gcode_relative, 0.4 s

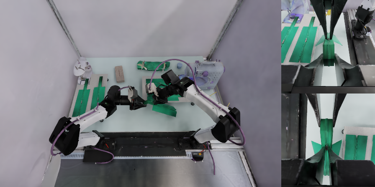R 207 -50 201, -5 70 -71, 100 7 0, 8. L 203 14 197, 5 -99 -14, -100 -6 2, 25. Camera -183 19 958, 51 2 -86, 0 -100 -2

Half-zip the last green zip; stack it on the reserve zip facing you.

T1 G91 G1 X0.9 Y-28.0 Z-20.1 A-0.5 B0.3 C-0.4 S1.3
T2 G91 G1 X-1.2 Y-0.4 Z-0.8 A0.0 B0.0 C0.0 S12.6
